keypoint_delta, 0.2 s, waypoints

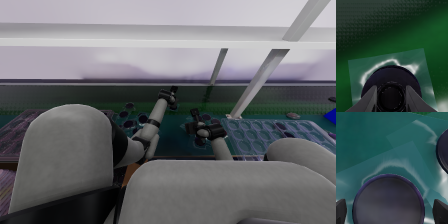R 160 536 385, -16 74 65, 97 -1 25, 75. L 44 506 572, 28 75 60, 91 0 -42, 25. Base. Camera 556, 1 72 69, 100 -1 0

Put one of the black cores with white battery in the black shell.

R500500500496500499504500501 L504502504495499503507499498 B500500500
